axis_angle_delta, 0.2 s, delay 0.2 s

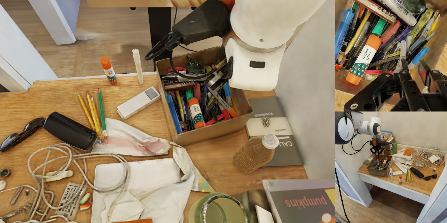R 638 173 148, -23 1 -97, -63 76 16, 22. Camera 928 43 553, -45 0 -89, -1 100 0

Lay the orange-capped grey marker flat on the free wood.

position: 0.6 0.0 -0.2; rotation: -0.56 0.22 0.80 1.7; gripper: 2.3
